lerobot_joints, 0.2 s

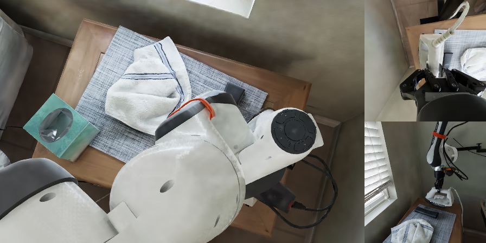R joints -13 15 -19 -145 13 159 -35, 378 -264 166, 0 0 -100, 16 99 -1, 35. Camera 240 -131 1142, 17 5 -98, 28 -96 0
{"j1.pos": -13.3, "j2.pos": 15.4, "j3.pos": -19.0, "j4.pos": -144.5, "j5.pos": 13.3, "j6.pos": 159.3, "j7.pos": -34.6, "grip.pos": 40}

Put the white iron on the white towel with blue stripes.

{"j1.pos": -5.6, "j2.pos": 12.5, "j3.pos": -18.7, "j4.pos": -147.6, "j5.pos": 10.4, "j6.pos": 159.9, "j7.pos": -24.3, "grip.pos": 0}
